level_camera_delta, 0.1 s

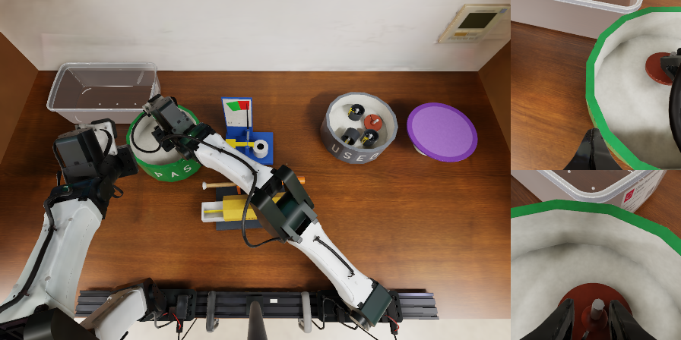R -263 689 428, -54 64 55, 72 1 70, 25. L -338 616 306, -18 71 68, 97 0 25, 0. Camera 785, 0 92 39, 100 0 0

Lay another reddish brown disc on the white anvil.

R520455484499514507501 L500500500500500500500
